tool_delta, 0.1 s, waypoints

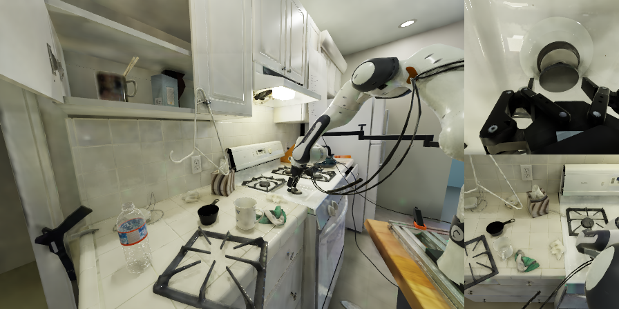R 369 381 919, -15 98 16, -67 2 -74, 79. Camera 376, 0 15 99, 100 3 0

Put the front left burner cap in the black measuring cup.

R501500501500501501459
